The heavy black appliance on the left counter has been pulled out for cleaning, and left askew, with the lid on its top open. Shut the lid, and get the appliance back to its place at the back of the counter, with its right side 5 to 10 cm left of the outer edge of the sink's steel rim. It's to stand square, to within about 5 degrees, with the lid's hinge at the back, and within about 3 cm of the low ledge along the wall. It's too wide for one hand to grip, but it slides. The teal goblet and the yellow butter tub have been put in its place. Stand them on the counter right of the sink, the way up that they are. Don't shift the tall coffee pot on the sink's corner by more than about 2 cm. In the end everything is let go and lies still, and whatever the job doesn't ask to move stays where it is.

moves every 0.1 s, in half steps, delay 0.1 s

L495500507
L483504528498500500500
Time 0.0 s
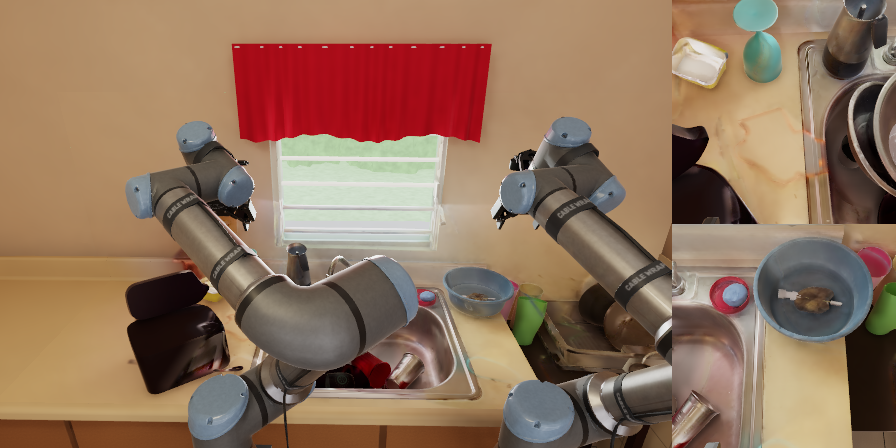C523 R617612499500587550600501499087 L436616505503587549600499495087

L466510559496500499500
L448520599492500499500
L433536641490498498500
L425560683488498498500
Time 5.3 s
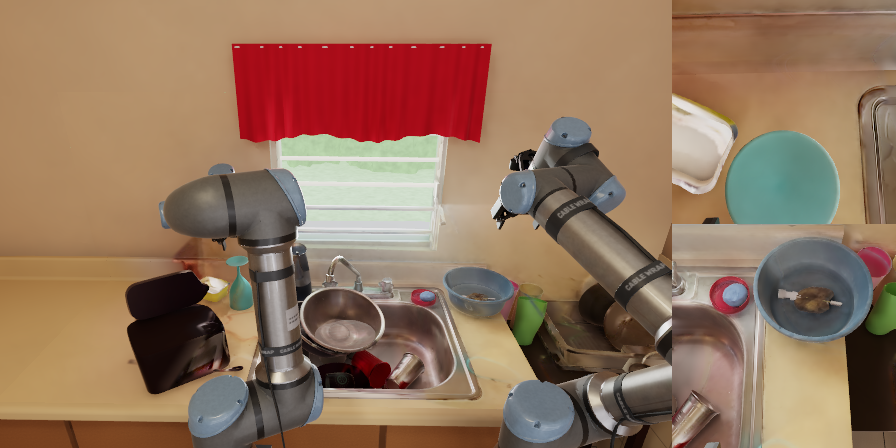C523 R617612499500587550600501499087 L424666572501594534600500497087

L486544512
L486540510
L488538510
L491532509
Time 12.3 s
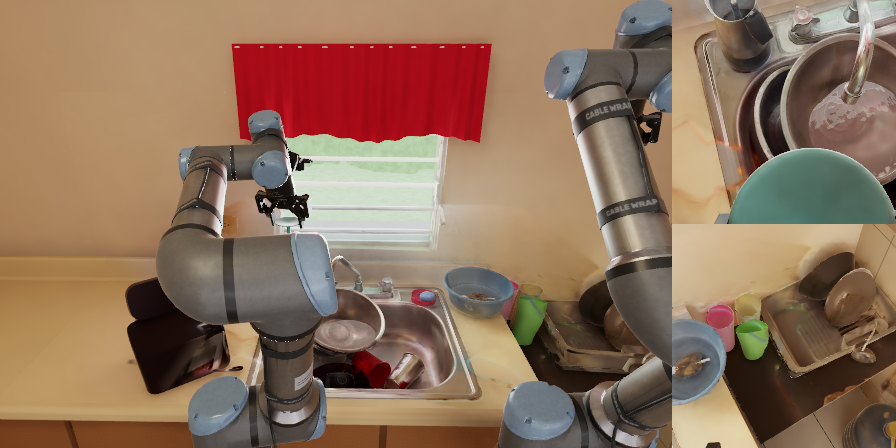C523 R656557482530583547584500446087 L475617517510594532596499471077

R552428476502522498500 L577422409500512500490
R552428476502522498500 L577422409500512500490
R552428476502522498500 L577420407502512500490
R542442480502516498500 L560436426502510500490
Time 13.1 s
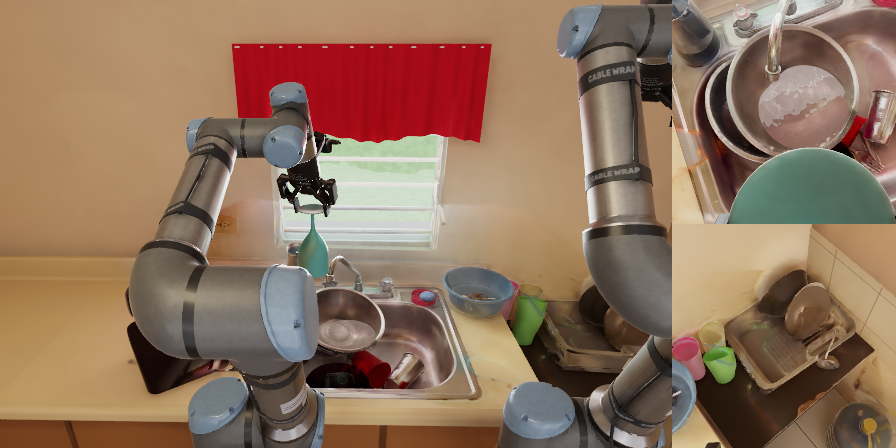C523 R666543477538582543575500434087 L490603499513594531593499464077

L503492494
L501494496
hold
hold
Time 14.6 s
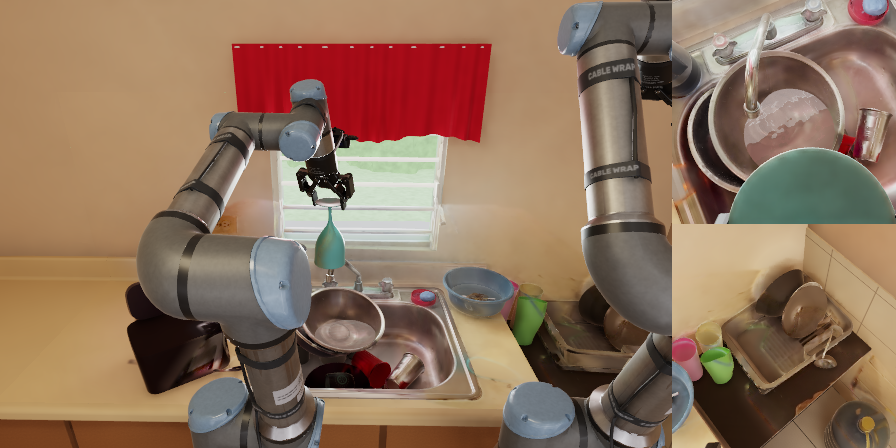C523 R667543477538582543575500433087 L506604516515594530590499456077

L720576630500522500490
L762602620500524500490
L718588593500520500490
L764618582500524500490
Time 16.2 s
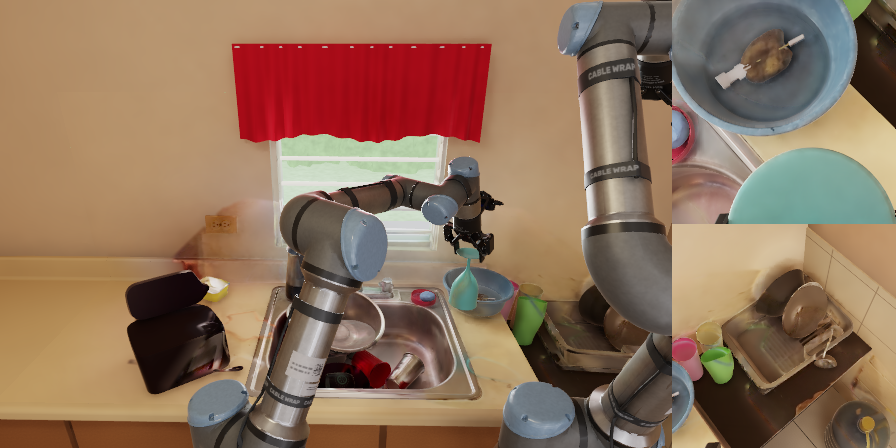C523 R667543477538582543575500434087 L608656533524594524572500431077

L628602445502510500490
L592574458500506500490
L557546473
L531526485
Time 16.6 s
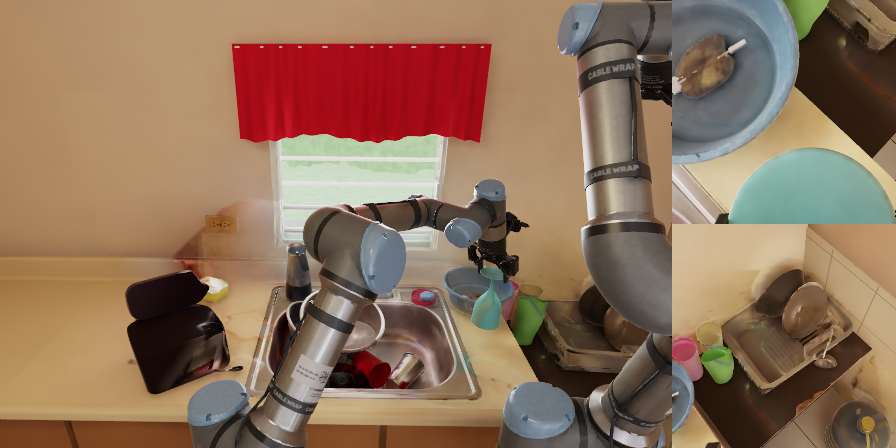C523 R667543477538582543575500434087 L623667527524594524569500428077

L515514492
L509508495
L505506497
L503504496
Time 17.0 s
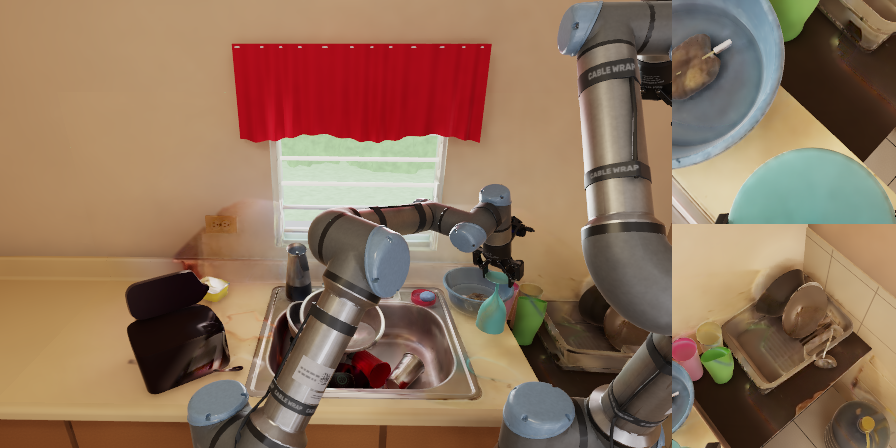C523 R667543477538582543575500434087 L624668527524594523569500428077

hold
hold
L500510500
L498518500
L498526502
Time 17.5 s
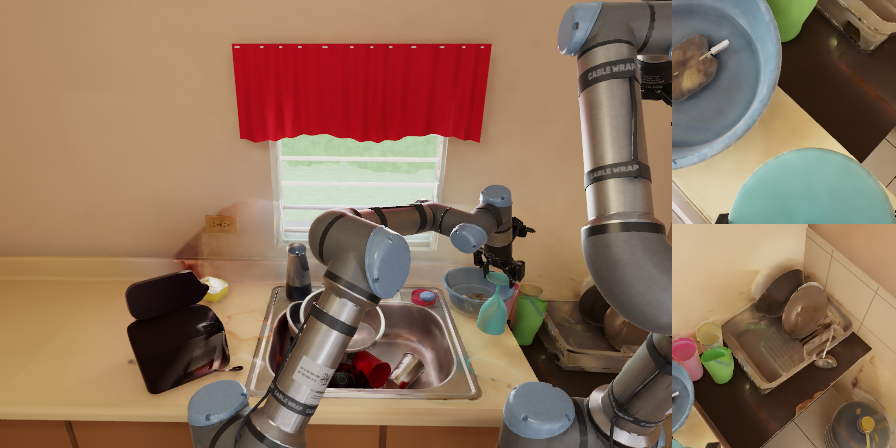C523 R667543477538582543575500434087 L625669526525594523569500428077

L498528502
L498528502
L498522502
L498522502
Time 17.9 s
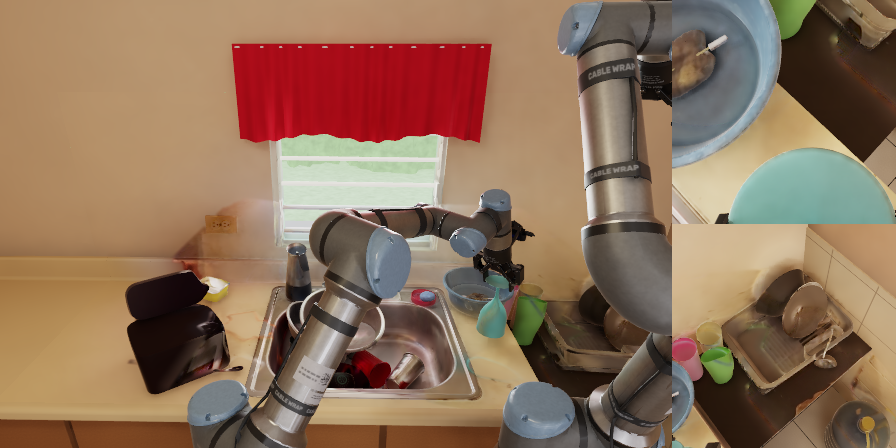C523 R667543477538582543575500434087 L625672526525594523569500428077

L498520502
L498520502
L498518502
L498518502
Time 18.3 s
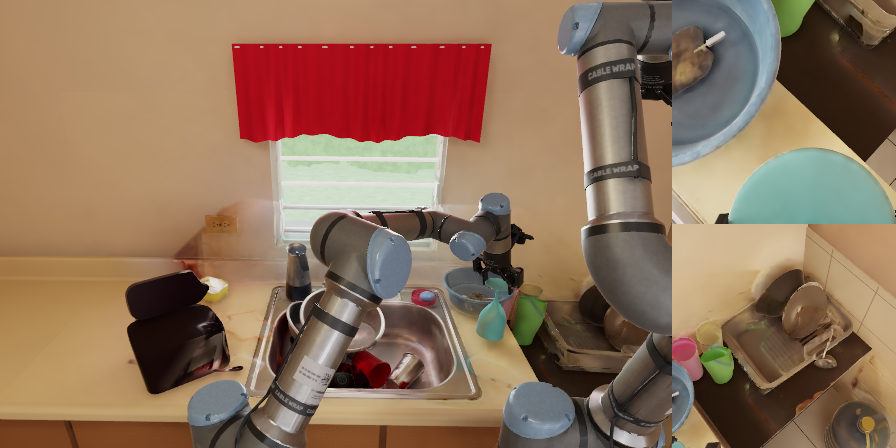C523 R667543477538582543575500434087 L625674526525594523569500428077

L498516502
L498516502
L498514500
L498512500
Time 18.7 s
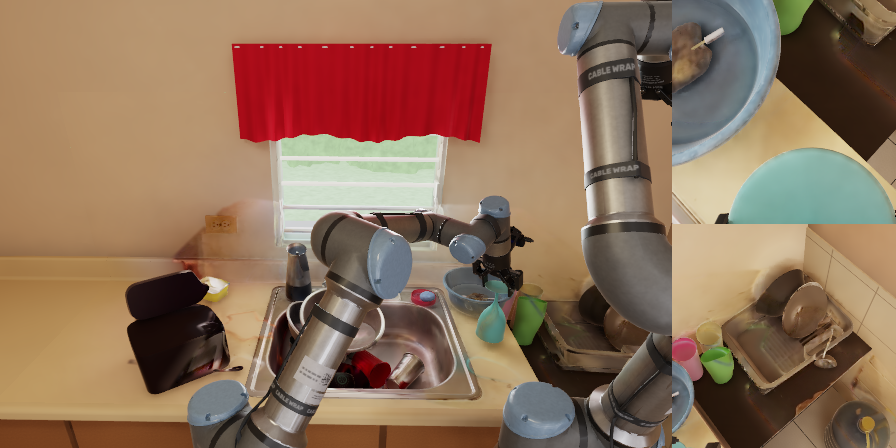C523 R667543477538582543575500434087 L625676526525594523569500428077

L498512502
L498510502
L498510502
L498510502
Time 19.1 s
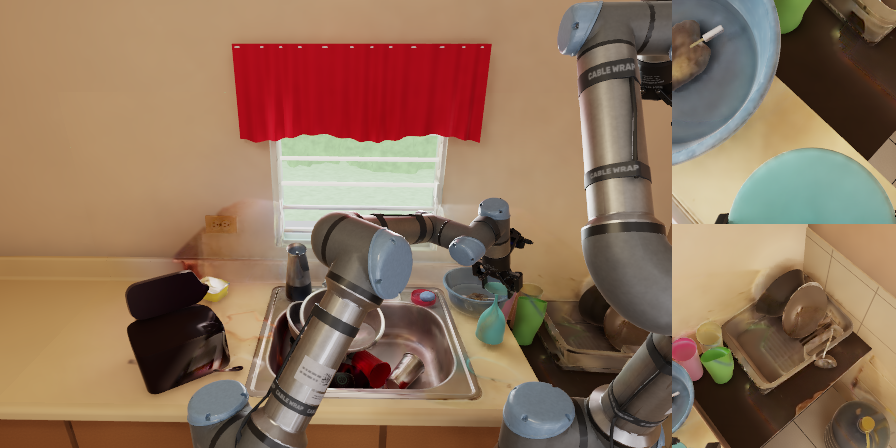C523 R667543477538582543575500434087 L625677526525594523569500428077

L498510502
L498510502
L498508502
L496508501
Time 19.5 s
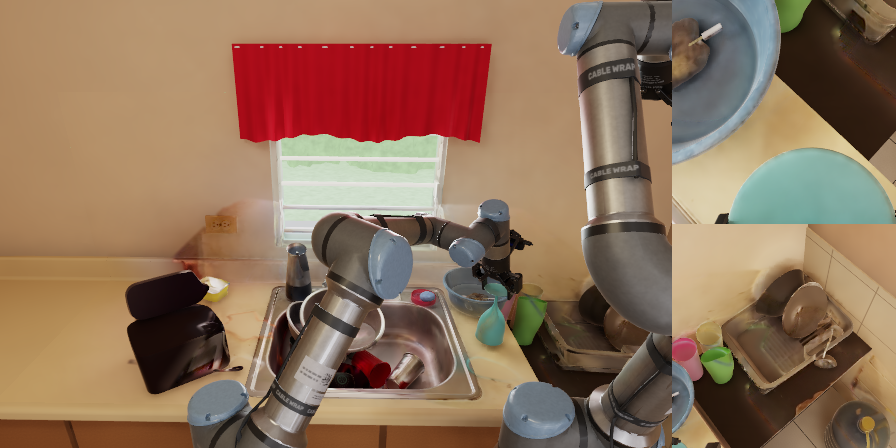C523 R667543477538582543575500434087 L625678526525594523569500428077

L496508501
L496510501
L498508502
L498506502
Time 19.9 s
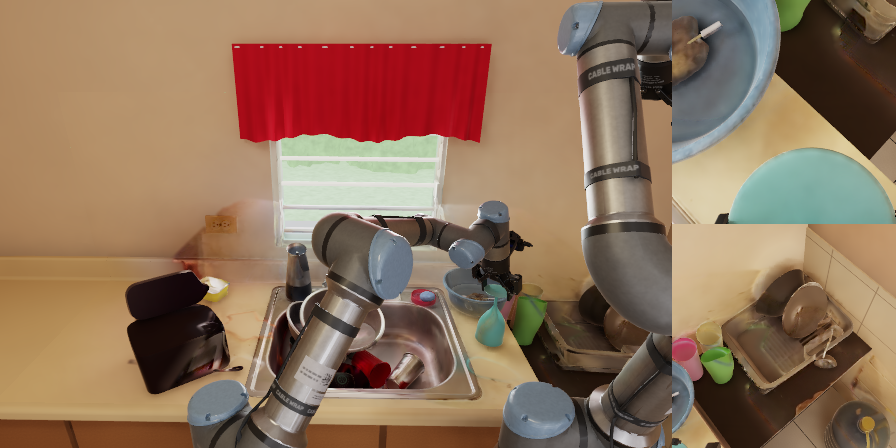C523 R667543477538582543575500434087 L625679526525594523569500428077

L498504502
hold
hold
L498500502500500500514
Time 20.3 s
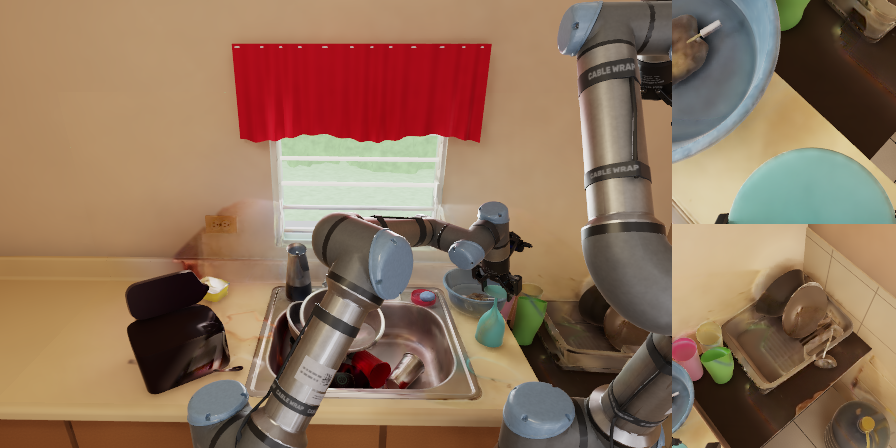C523 R667543477538582543575500434087 L625680526525594523569500428077

L498500502500500500511
L498500502500500500511
L500500500500500500511
L500498500500500500510
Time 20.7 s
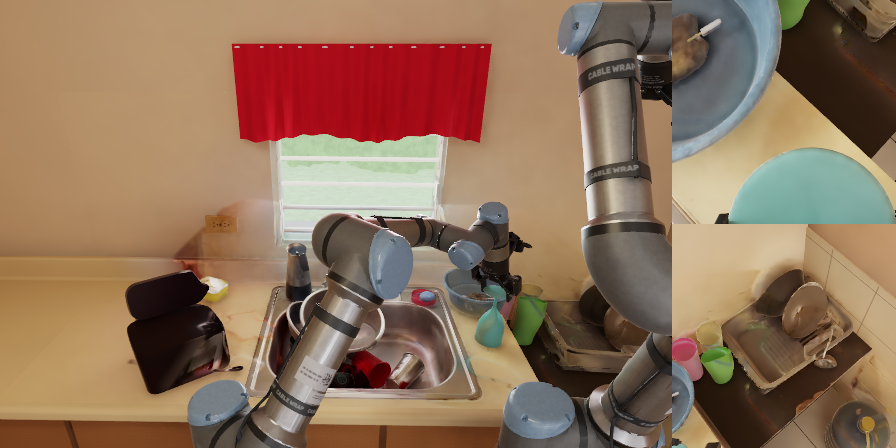C523 R667543477538582543575500434087 L624680527524594523569500428088

hold
hold
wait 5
L500468500
L500440500
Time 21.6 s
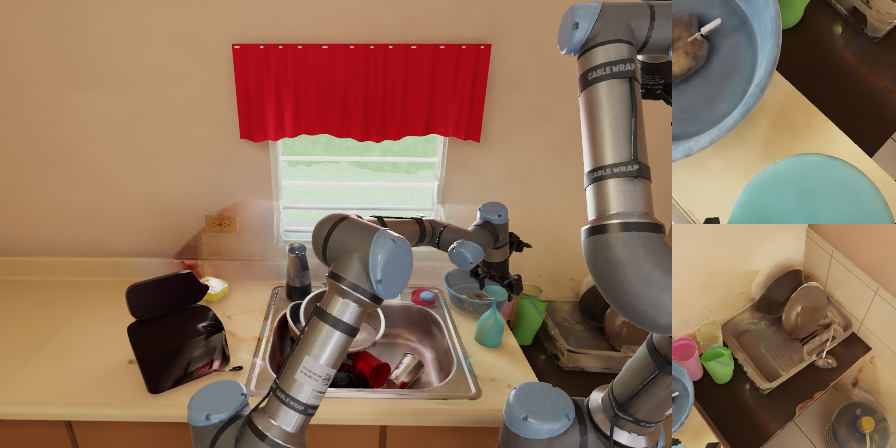C523 R667543477538582543575500434087 L624680526524594523569500428087

L479402495
L457374487
L421370477500496502500
L389374470
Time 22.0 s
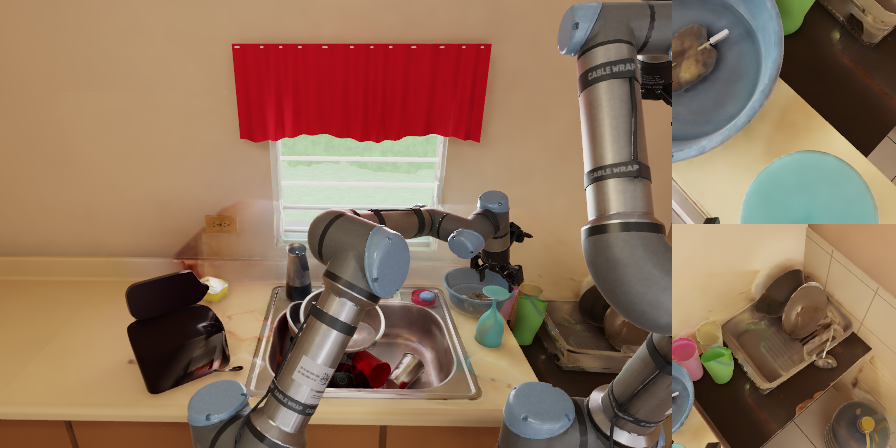C523 R667543477538582543575500434087 L622668526525594523569500428087

L364386462499494504500
L388420468499494504500
L380424467499494504500
L374424464499494504500
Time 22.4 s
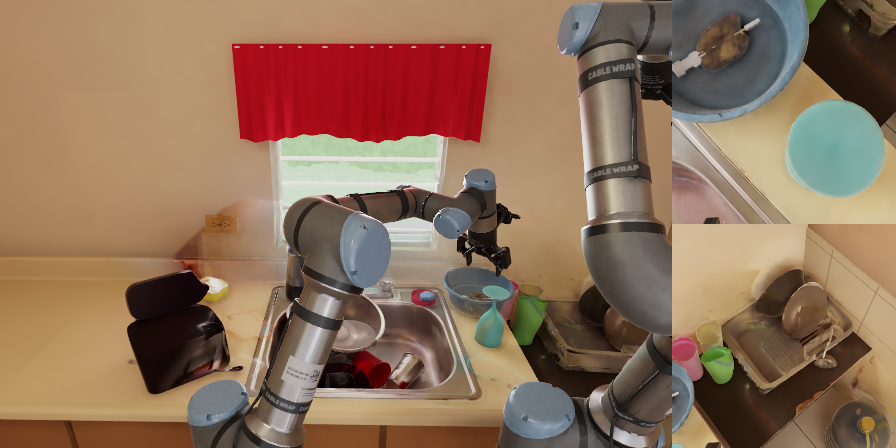C523 R667543477538582543575500434087 L608655522523594524571500430087

L360416462499494504500
L349408458499492504500
L382430467499494504500
L378428467499494504500
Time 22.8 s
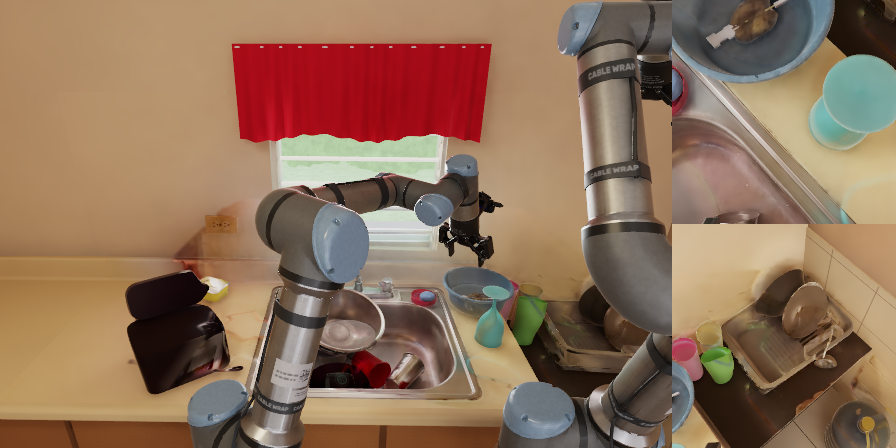C523 R667543477538582543575500434087 L591644517521595524573501432087

L374426464499494504500
L360416462499494504500
L349410458499492504500
L382430467499494504500
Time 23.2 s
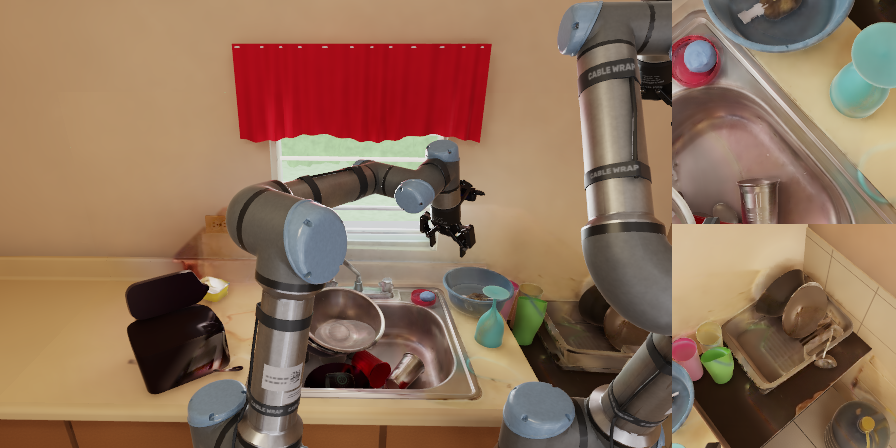C523 R667543477538582543575500434087 L576634513519595525575502433087

L378428465499494504500
L374426464497494504500
L360418462497494504500
L351410458497492504500
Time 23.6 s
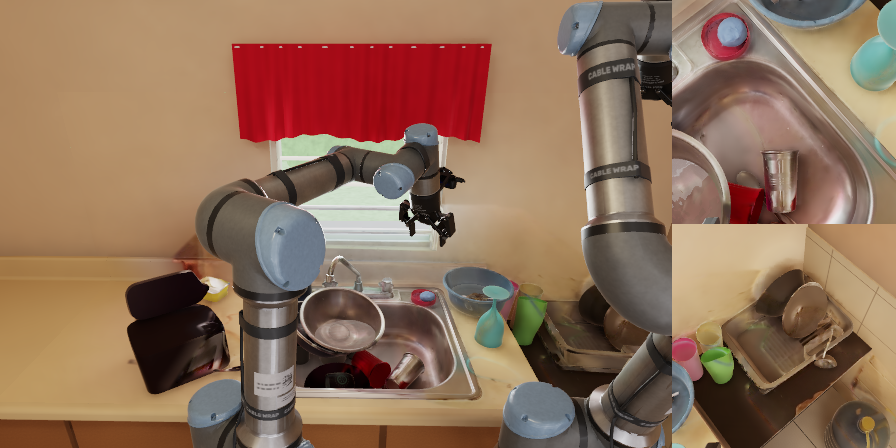C523 R667543477538582543575500434087 L561625509517595525576503435087

L382430465498494502500
L380428465499494504500
L376426464499494504500
L363418460499494504500
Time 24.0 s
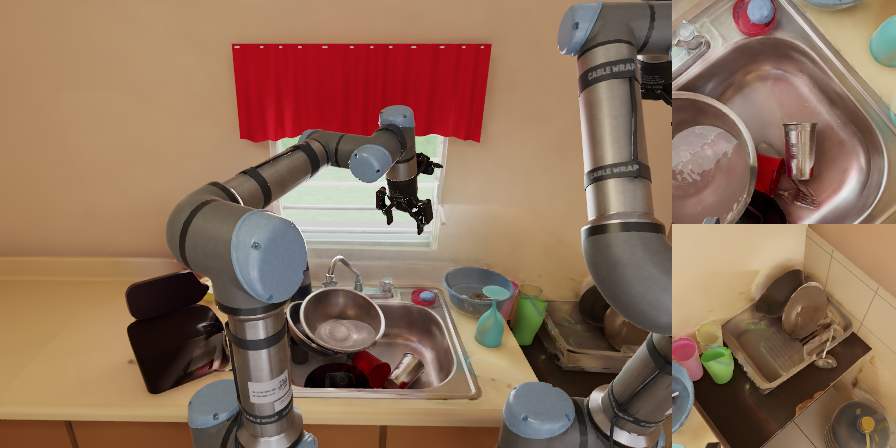C523 R667543477538582543575500434087 L546615505515596525578504438087

L351410458497494504500
L384430466497494504500
L380426465498494502500
L380424465500494502500
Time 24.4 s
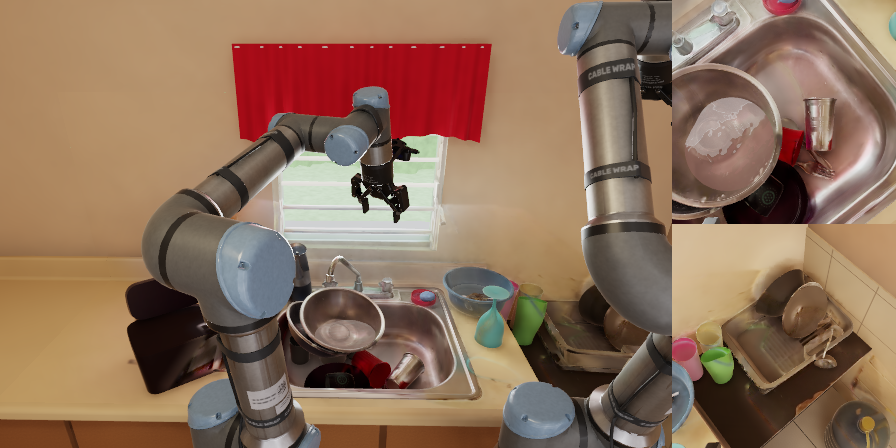C523 R667543477538582543575500434087 L530605500513596524580504440087

L368418463499494504500
L395434469
L426454478
L457474487
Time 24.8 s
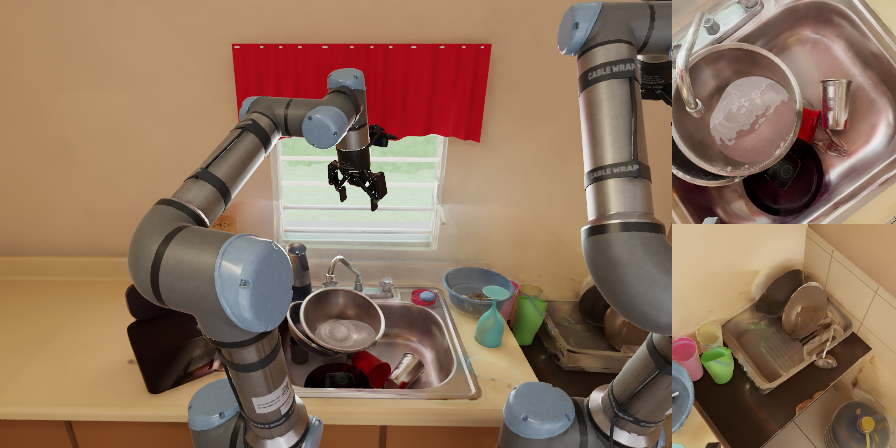C523 R667543477538582543575500434087 L516596496511596524581505441087

L479488493
L490496498
hold
hold
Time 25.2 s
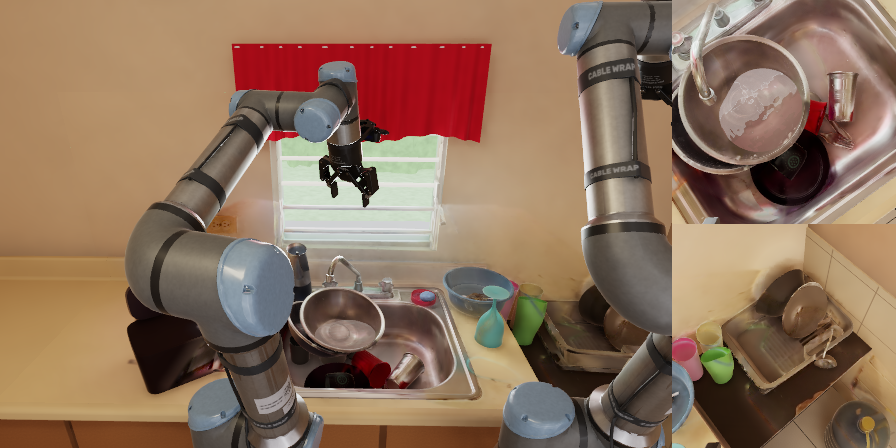C523 R667543477538582543575500434087 L513594495511596524581506442087

L504502501
L504502501
L504502501
L504502501
L504502501
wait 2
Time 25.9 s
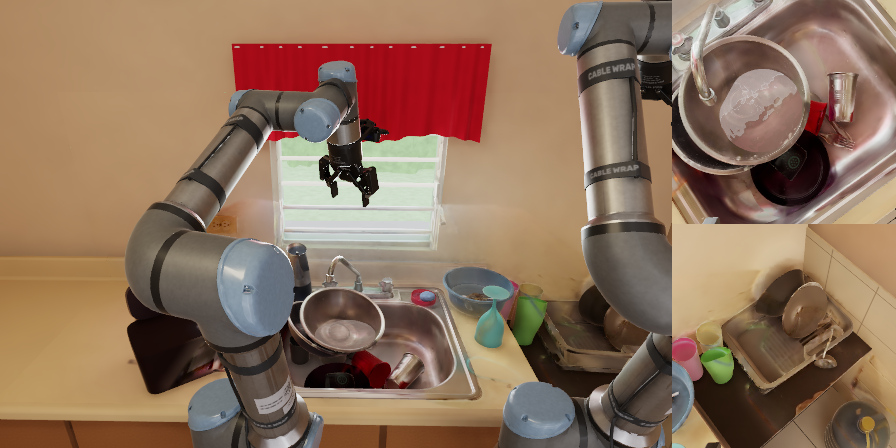C523 R667543477538582543575500434087 L513594495511596525581506442087

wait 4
L495508517
L484528562500498502500
L463564632501494504500
L431608710501492506500
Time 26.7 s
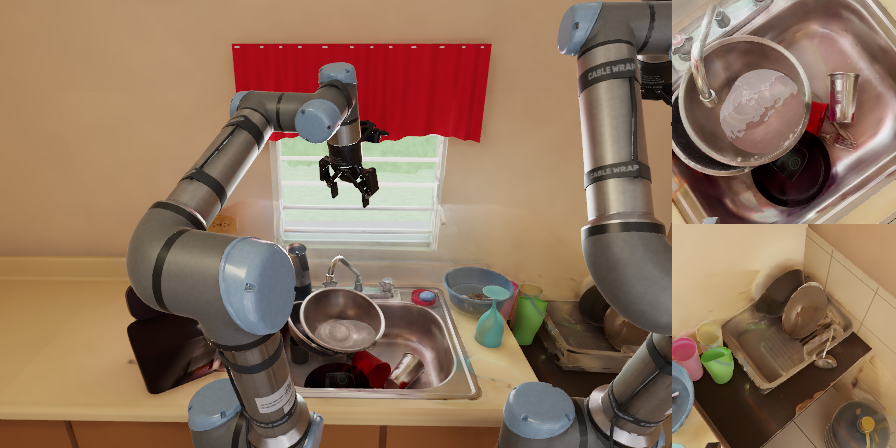C523 R667543477538582543575500434087 L513597500510596524581506442087

L436596686501492506500
L394638736501490508500
L413608679501492506500
L362656723501490508500
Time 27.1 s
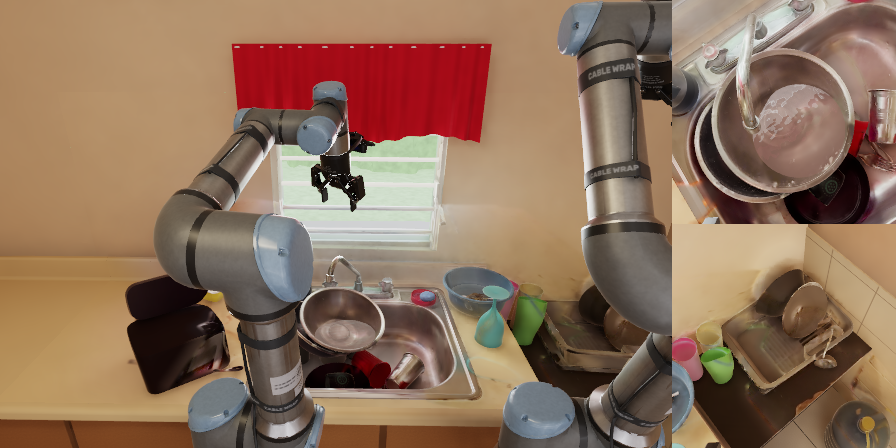C523 R667543477538582543575500434087 L504610525507597525583509445087

L386624670499492506500
L325678711499490508500
L357642660499492508500
L290696690498490510500
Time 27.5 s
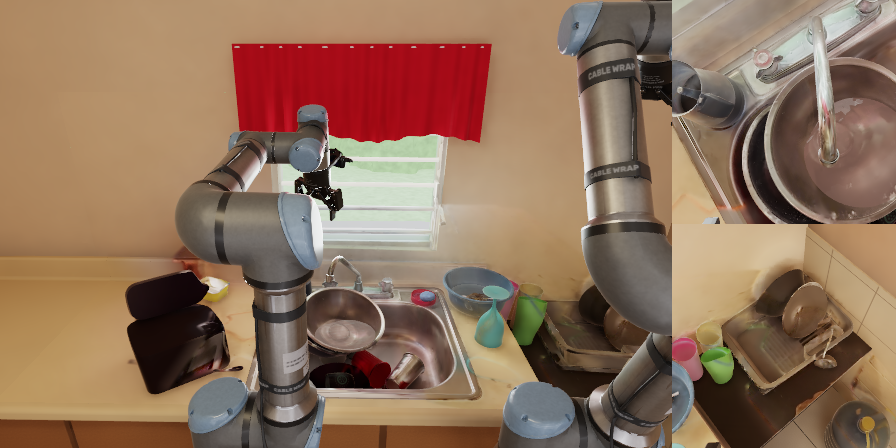C523 R667543477538582543575500434087 L488628548503597525585511448087

L332656640499492508500
L371618601499494506500
L315662611499492508500
L353628582499492506500
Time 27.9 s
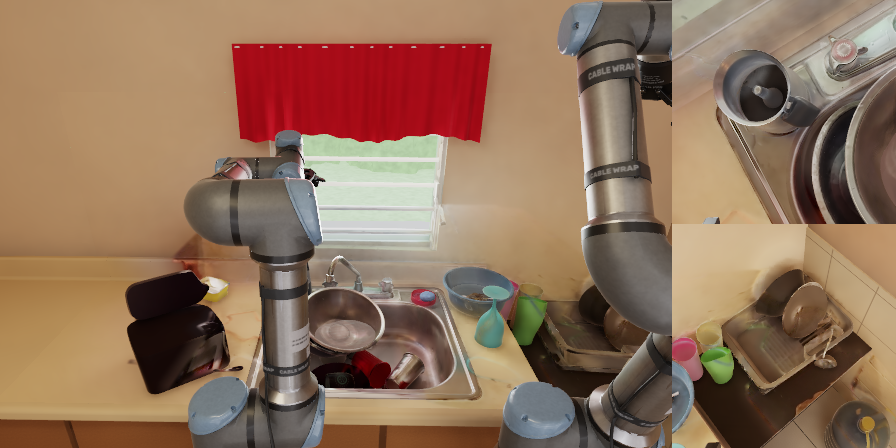C523 R667543477538582543575500434087 L468646565499597525586513451087

L278692597497490508500
L321654571497492506500
L268698569497490508500
L321654545497492506500
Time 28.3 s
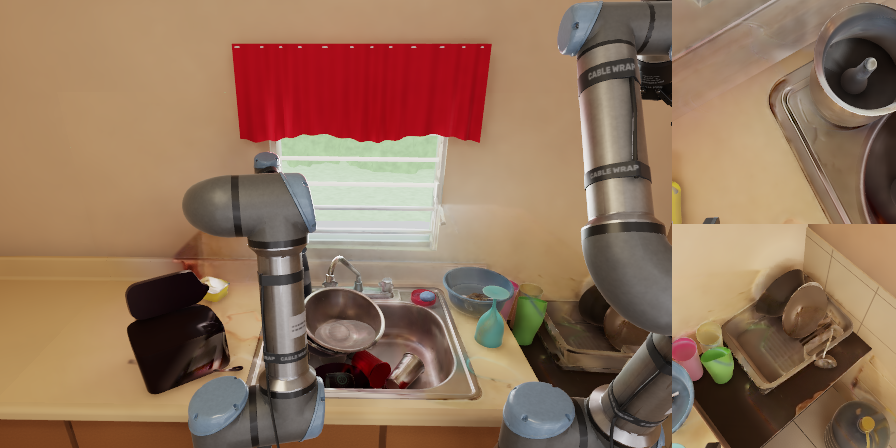C523 R667543477538582543575500434087 L446666575495597523587515454087

L286684535497490506500
L339638519497494506500
L321656508497492506500
L328650497497494506500
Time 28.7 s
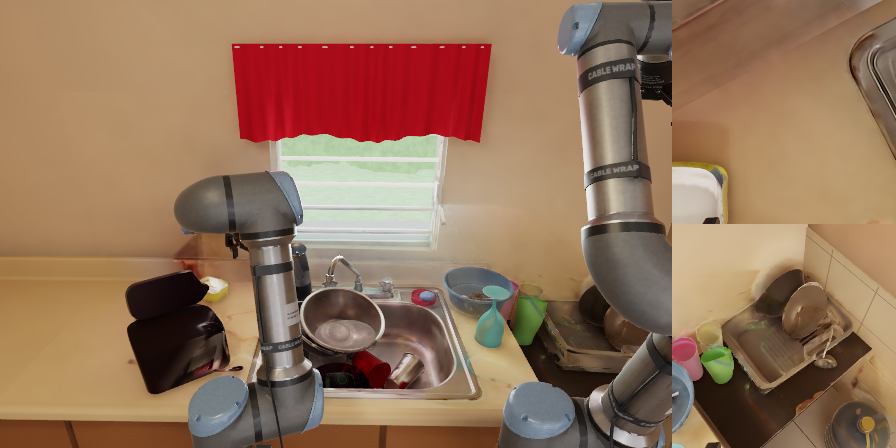C523 R667543477538582543575500434087 L423685580492597522589517457087

L351630493497494504500
L392594491
L432560493
L464532496
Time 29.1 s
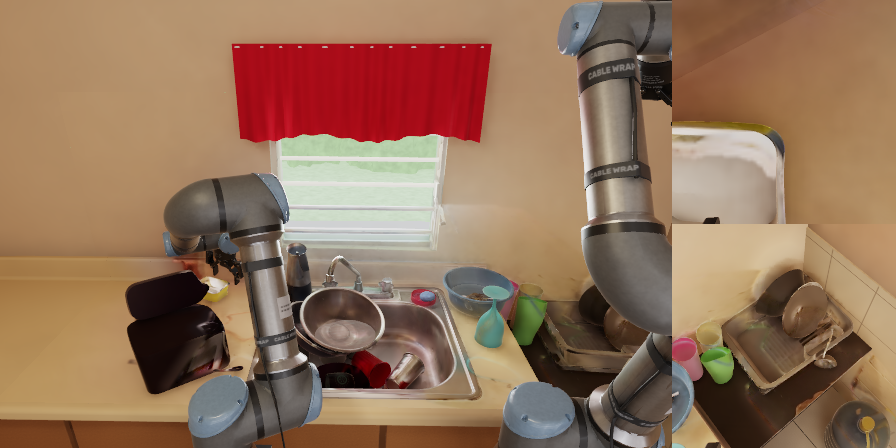C523 R667543477538582543575500434087 L407700579490597521589518459087

L482516497
L492508499
L496504499
hold
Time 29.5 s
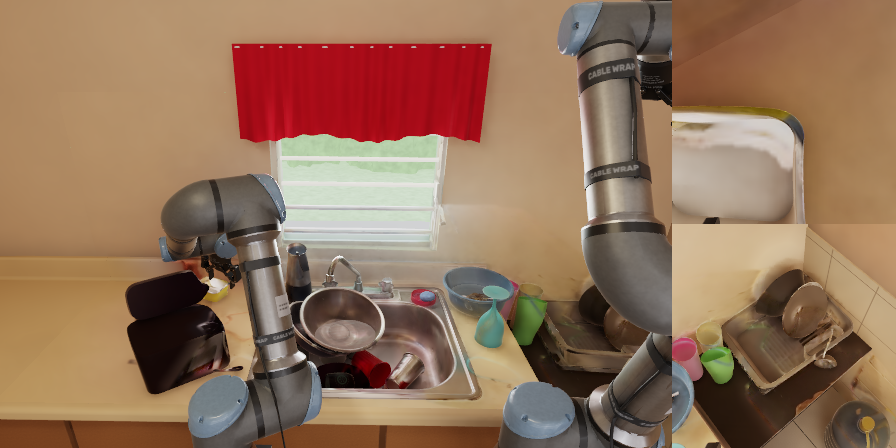C523 R667543477538582543575500434087 L405701578490597521589518459087

hold
hold
hold
L501506506500500500461
L500512510500500500461
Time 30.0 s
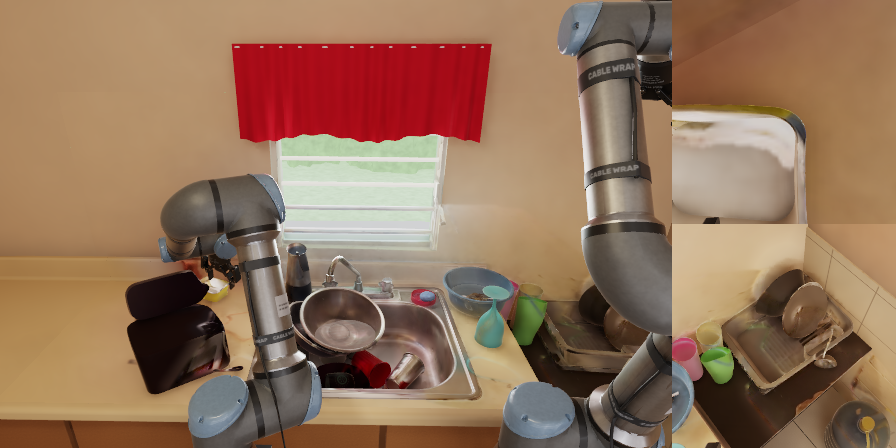C523 R667543477538582543575500434087 L404702578490597521589518459087

L500516514500500500461
L499518516
L501518516500500502472
L502514512500500502488
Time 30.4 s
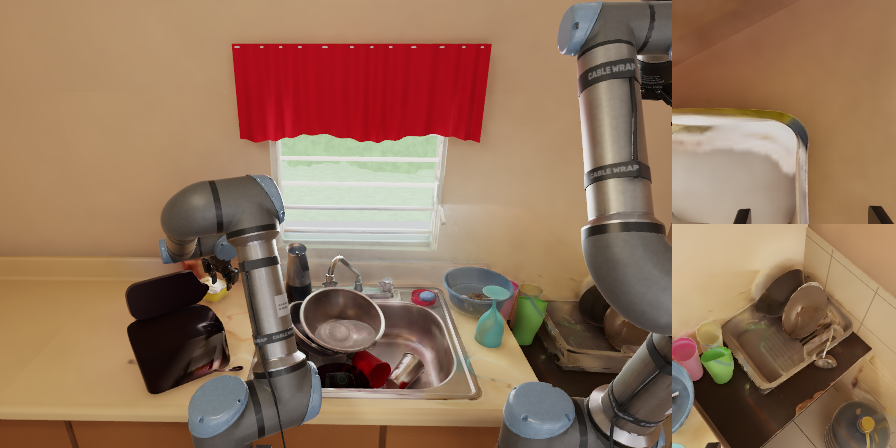C523 R667543477538582543575500434087 L404704580490597520589518459048

L502512511
L500512510
L501512508
L499514508
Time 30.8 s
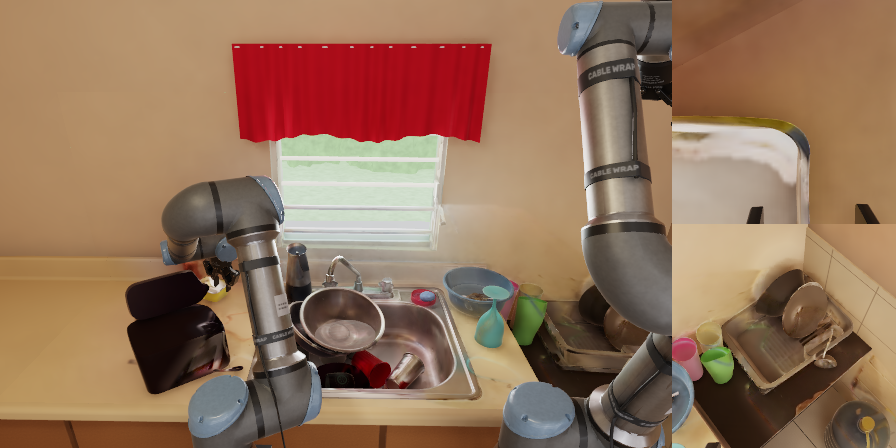C523 R667543477538582543575500434087 L404706581490597520589518459048

L499514506
L499512506
L499510506
L499510506
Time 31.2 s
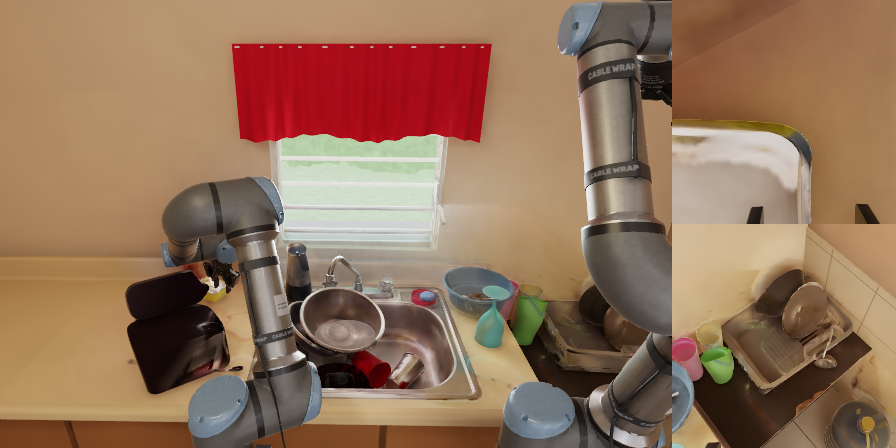C523 R667543477538582543575500434087 L404708581490597520589518459048

L499508506
L499508504
L501506504
L501506504
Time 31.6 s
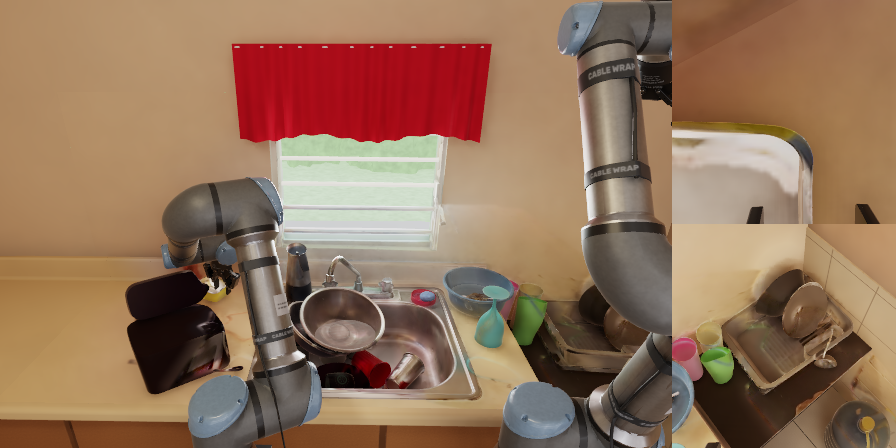C523 R667543477538582543575500434087 L404709582490597520589518459048

L501506504
L501506504
L501506504
L499506504
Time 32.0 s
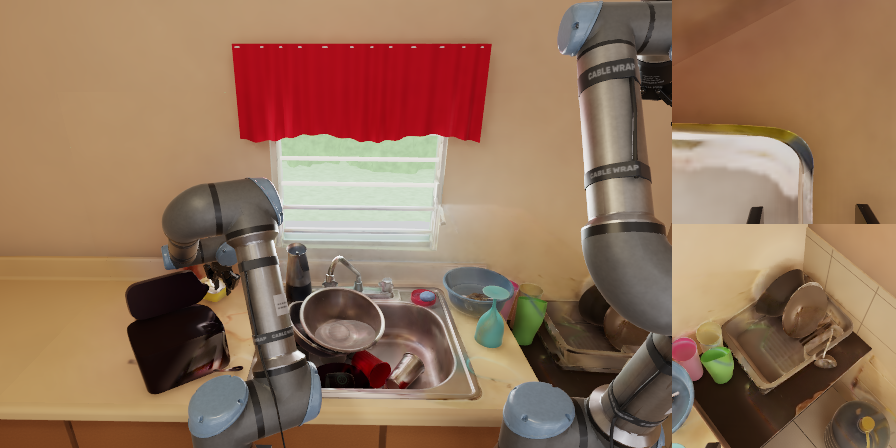C523 R667543477538582543575500434087 L404710582490597520589518459048

L499506504
L499506504
L499504504
L499502504500500500460
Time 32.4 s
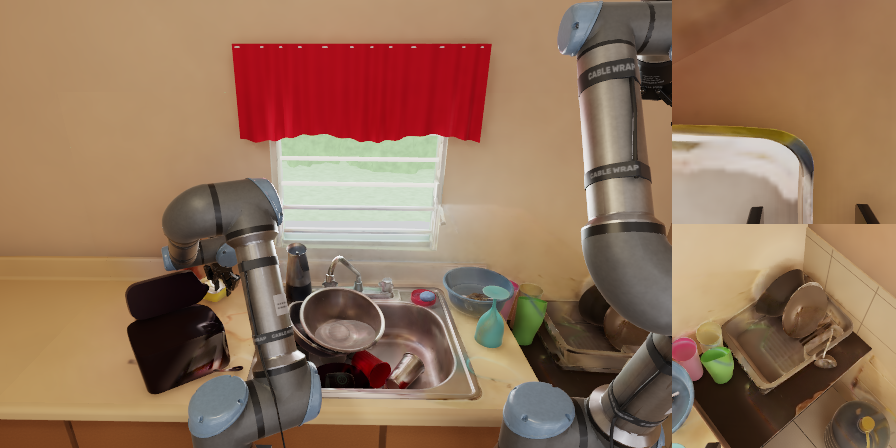C523 R667543477538582543575500434087 L404711582490597520589518459048

L499500504500500500460
L499500504500500500460
hold
L502500500500500500463
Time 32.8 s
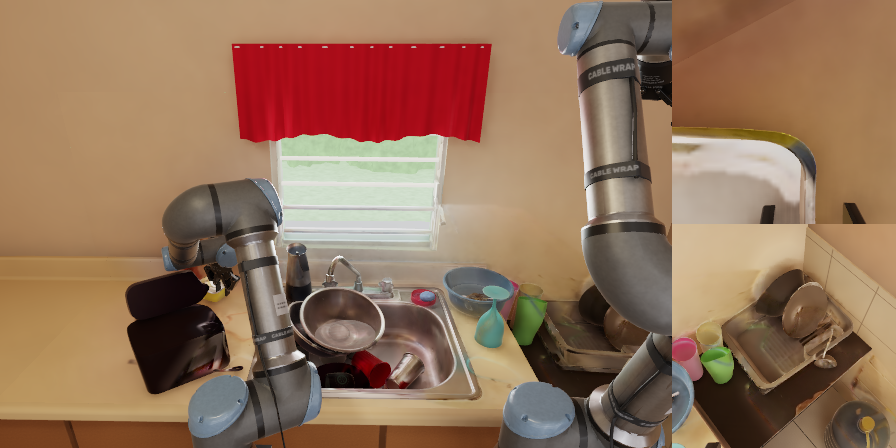C523 R667543477538582543575500434087 L404711582490597520589518459021

L502500500500500500479
L502500500500500500492
L502500500500500500492
hold
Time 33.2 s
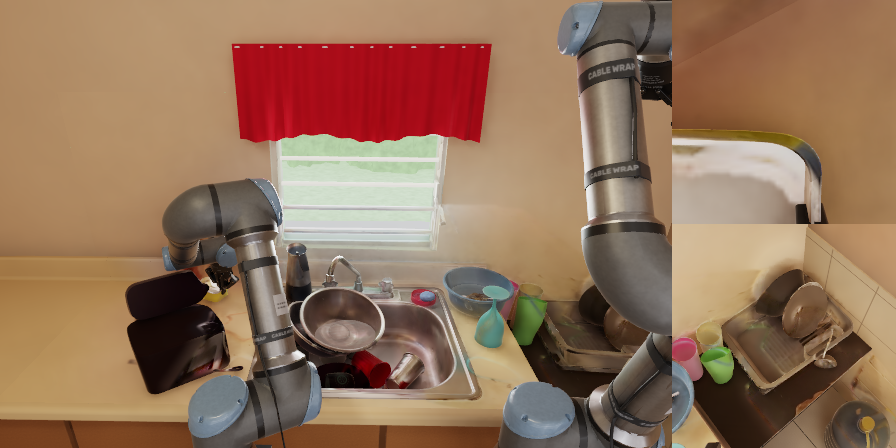C523 R667543477538582543575500434087 L404711583490597520589518459004

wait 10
L504468499
L508438499
L522394491
L533354485500502500496
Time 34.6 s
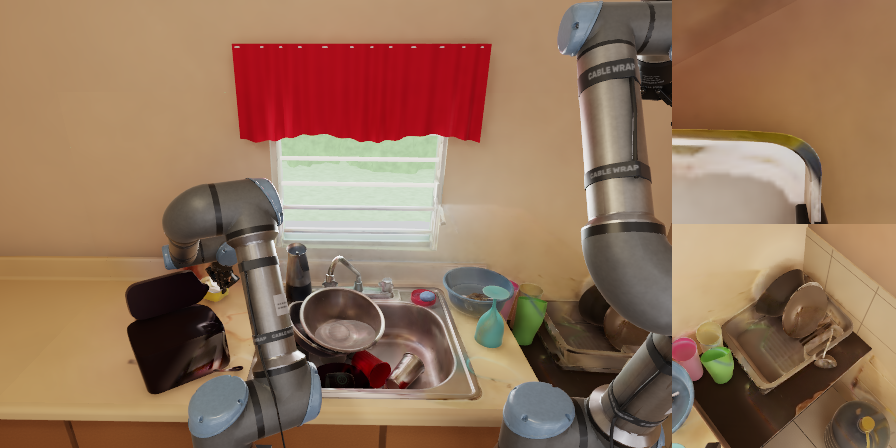C523 R667543477538582543575500434087 L404708582490598520589518459004

L555340462500508500496
L548372465500508500496
L563376449502512500496
L578388429500516500496
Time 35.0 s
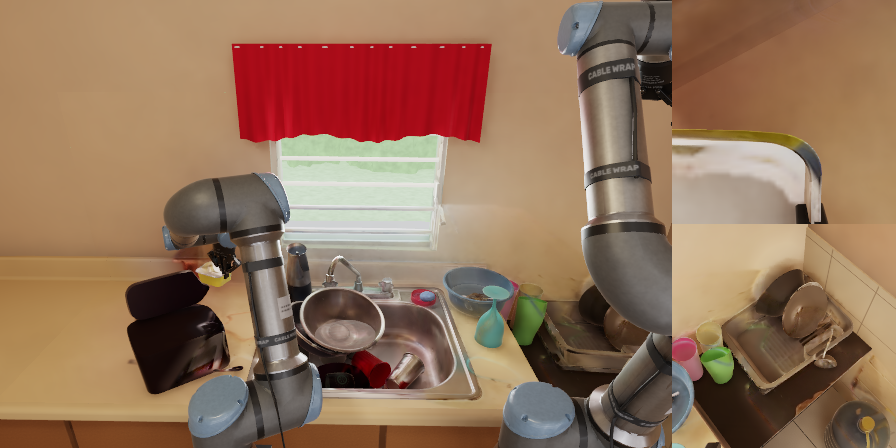C523 R667543477538582543575500434087 L410691579490598520588518456004

L595390410500518500496
L610390396500522500496
L588416415500518500496
L591416411500518500496
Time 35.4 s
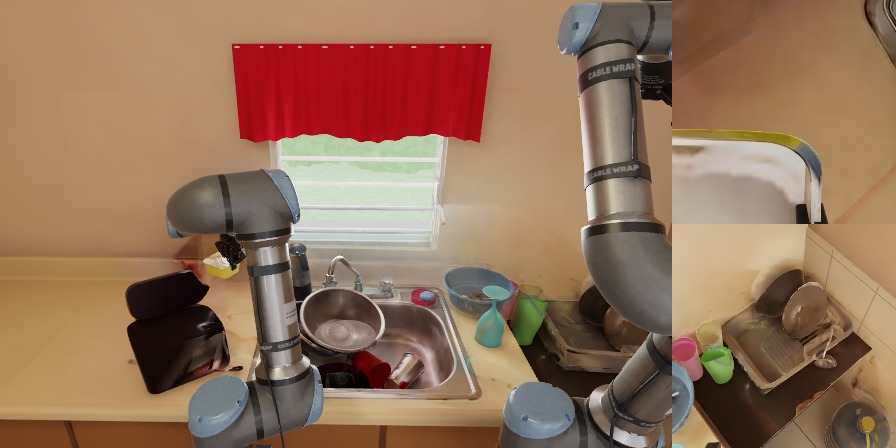C523 R667543477538582543575500434087 L421678568492598521585518450004

L596416406500520500496
L606408395502522500496
L584426416502518500496
L591422411502518500496
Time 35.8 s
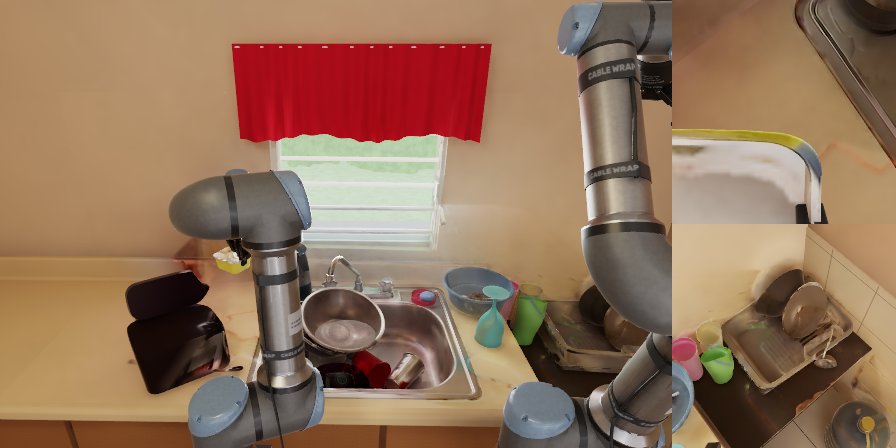C523 R667543477538582543575500434087 L432668557494597522580518443004

L594418407500520500496
L605408397500522500496
L584426416500518500496
L591422411500518500496
